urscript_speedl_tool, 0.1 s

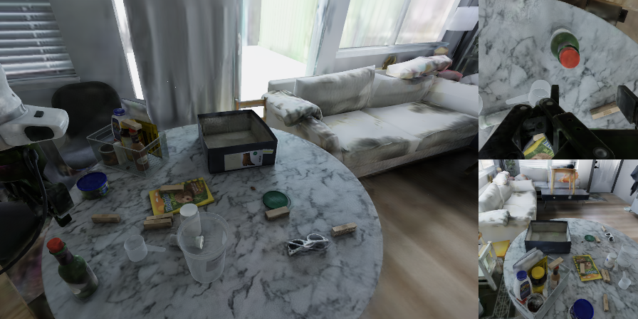R -351 351 301, -1 100 1, -93 -1 36, 62. Camera 567, 1 58 82, 100 -2 0

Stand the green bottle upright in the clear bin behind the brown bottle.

speedl(in_tool([0.022, -0.011, 0.006, -0.02, -0.04, 0.00]), a=5)
rq_move(75)
